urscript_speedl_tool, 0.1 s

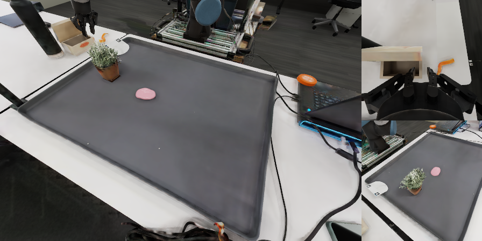R -476 349 829, -27 95 15, 51 0 86, 36. Camera 408, 2 80 59, 100 -3 0

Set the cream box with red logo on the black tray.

speedl(in_tool([0.002, 0.000, 0.091, 0.00, 0.00, 0.00]), a=5)
rq_move(146)
